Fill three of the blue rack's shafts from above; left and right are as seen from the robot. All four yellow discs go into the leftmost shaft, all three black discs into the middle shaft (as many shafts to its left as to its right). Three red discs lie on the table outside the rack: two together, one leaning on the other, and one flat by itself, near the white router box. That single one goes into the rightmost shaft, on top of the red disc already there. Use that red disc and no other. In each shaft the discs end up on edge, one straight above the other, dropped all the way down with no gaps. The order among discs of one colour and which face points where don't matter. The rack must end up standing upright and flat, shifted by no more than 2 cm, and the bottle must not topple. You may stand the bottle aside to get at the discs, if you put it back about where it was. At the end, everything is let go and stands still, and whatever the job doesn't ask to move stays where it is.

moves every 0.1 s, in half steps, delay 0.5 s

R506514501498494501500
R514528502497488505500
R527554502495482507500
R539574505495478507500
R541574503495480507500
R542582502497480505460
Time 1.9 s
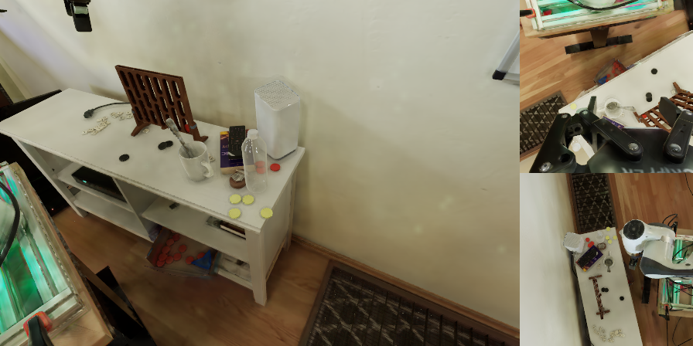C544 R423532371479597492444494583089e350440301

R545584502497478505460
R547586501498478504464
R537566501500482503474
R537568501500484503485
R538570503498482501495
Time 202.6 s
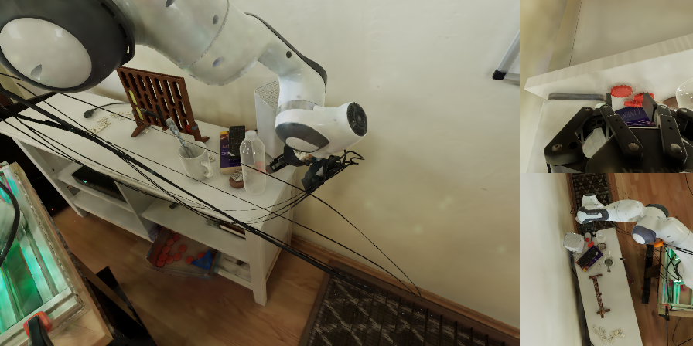C544 R506639401455576547427498432049e444517337

hold
hold
hold
hold
R498506501
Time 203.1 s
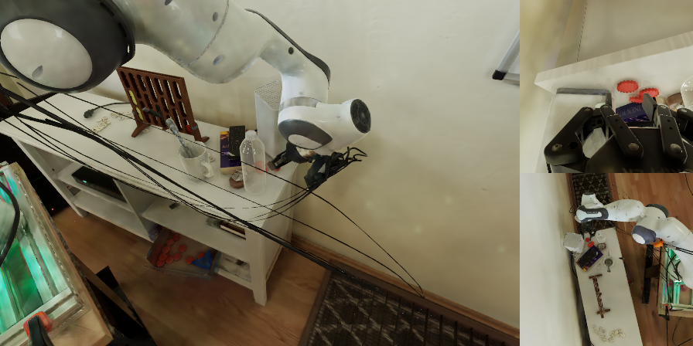C544 R508638402455575548426499432049e444517337

R498512504
R498512504
R500514503
R504516502
R504516502
R505516503
R505512503
R505508503
R504506502
R504504502
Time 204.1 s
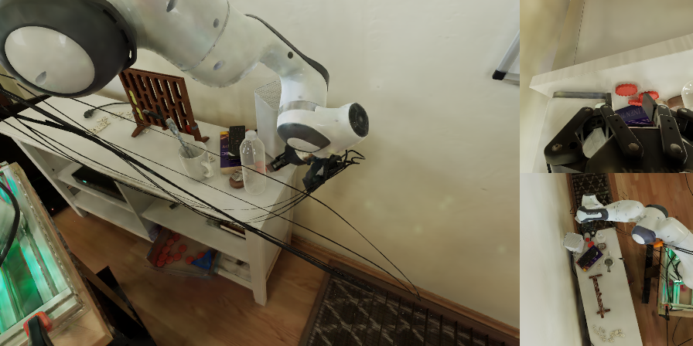C544 R507640402455575549426499433049e444519337

R504502502
R504502502
hold
hold
hold
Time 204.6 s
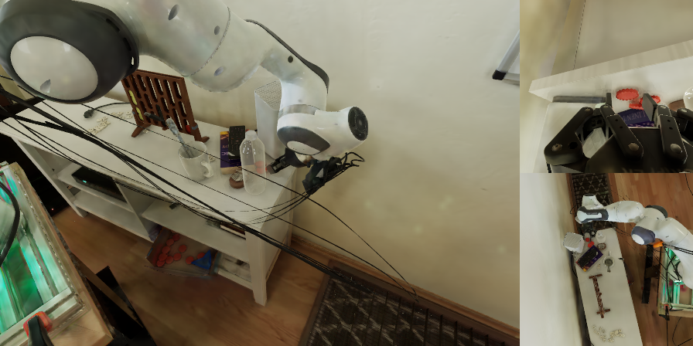C544 R507641402455575549426499433049e444520337

R499502498499498498460
R499502498499498498460
R500502497499498498460
R500502497499498498465
R499502496499498498469
R499502496499498498469
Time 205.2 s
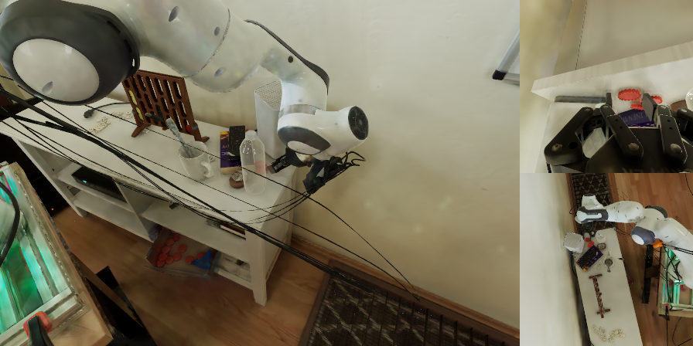C544 R507641402455575549426500433047e444521337

R499502496499498498469
R499502496
R499502496
R500502497
R500502497
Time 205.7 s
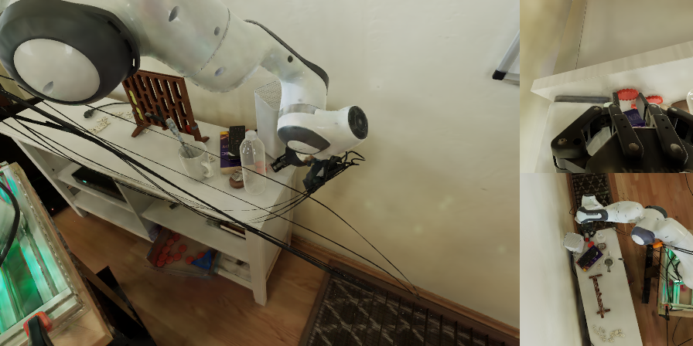C544 R507641403455575549426500432031e444521337

R499502496
R499502496
R499502496
R499502496
R499502496
R499502496
R499502496
R500502497
R500502497
R503488495
R506474495496496498490
R512442493496492495490
R516412495497490492490
R520372497498488491490
R518344491499486488490
R512328486499486486490
R504324482498486484490
R488324481495484481490
R475328481495484478490
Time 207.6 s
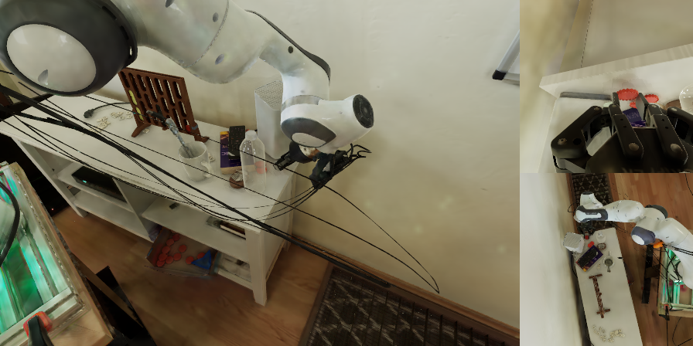C544 R511637400457578545429502429031e444516338

R459332487495482474490
R446336489495482468490
R423348497493480462490
R402358501491478459490
R378376507488476456490
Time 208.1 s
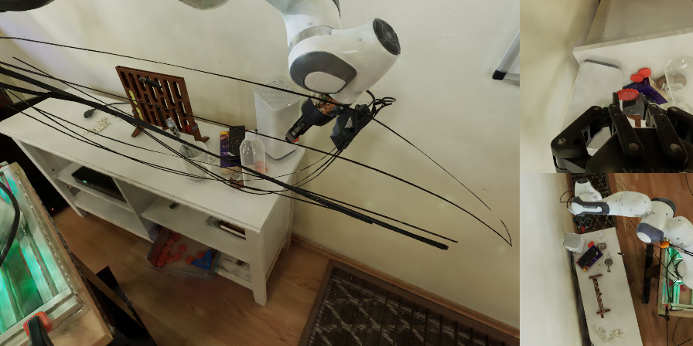C544 R519608398464585539437509423031e440495337

R361392511488476456490
R359414512489478460490
R363432511489480463490
R378448507491482469490
R383458510492482471490
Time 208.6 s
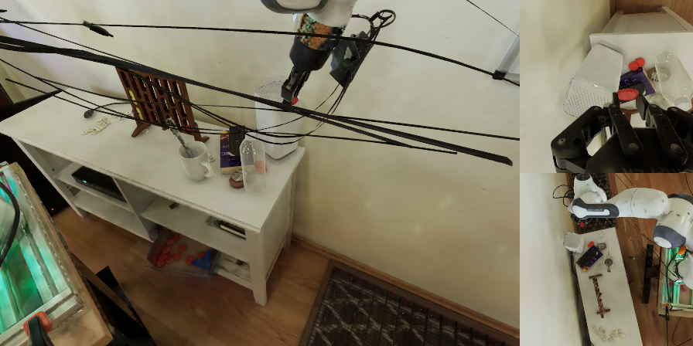C544 R515580398480593532450519415031e426468336

R387462515494482469490
R395464519495484471490
R391466523495484471490
R390468526494484469490
R396470523493486472490
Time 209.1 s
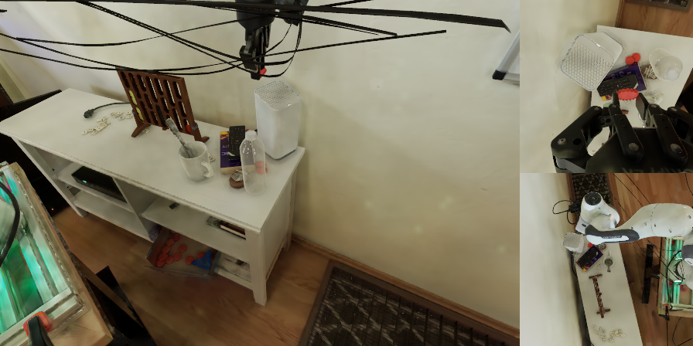C544 R496566402500597523470522407031e402448335

R394474527495486471490
R394476527495484471490
R405480524497484474490
R403484528497482474490
R404486530496480472490
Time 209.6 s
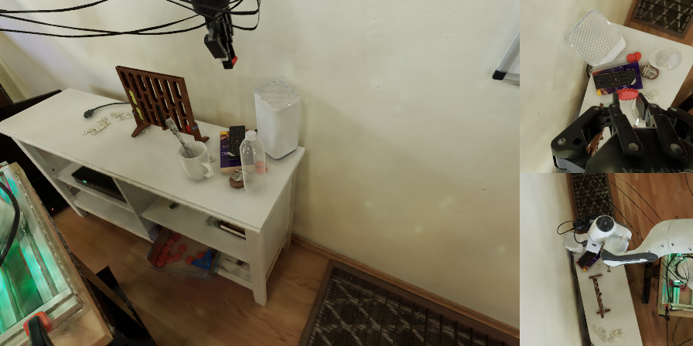C544 R479561406515597519488521403031e387441332

R416490526497482477490
R414494530497480474490
R418498532496476472490
R437498524498482478490
R440504527498478478490
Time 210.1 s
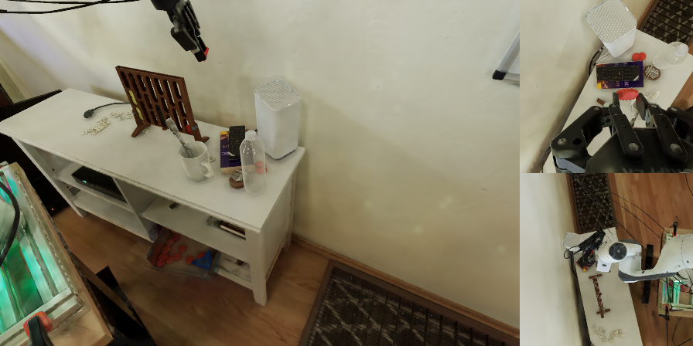C544 R463558412530594518506517402031e375438329

R445506533497472477490
R445514541496466475490
R448520544495464478490
R458524543498464481490
R466526547499464486490
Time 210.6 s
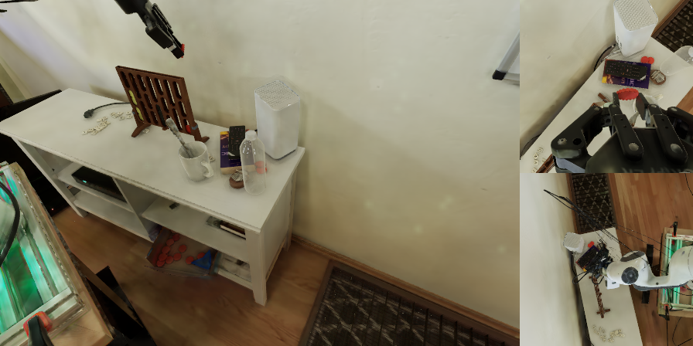C544 R449559419540589521526511404031e367438328

R477526551501462492490
R482526558503460495490
R487528561506458498490
R490530561507454502490
R491528560508452507490
